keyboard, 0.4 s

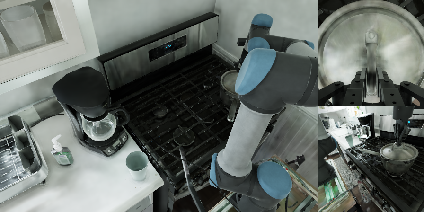R 410 784 881, 0 100 0, 100 0 2, 11. Camera 991, 0 75 66, 100 0 0

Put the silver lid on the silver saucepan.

> d1 f4 x11
